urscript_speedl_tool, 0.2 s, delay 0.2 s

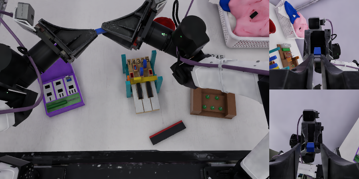R -59 409 340, -91 -23 35, -11 94 33, 37. L -103 410 323, 69 -16 70, 12 -93 -33, 13. Camera 699, 1 92 40, 100 -1 0

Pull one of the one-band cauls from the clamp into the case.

speedl(in_tool([0.001, -0.004, 0.001, 0.01, 0.00, -0.01]), a=5) # right
rq_move(141) # right
speedl(in_tool([0.003, 0.001, -0.007, 0.00, 0.00, 0.00]), a=5) # left
rq_move(255) # left
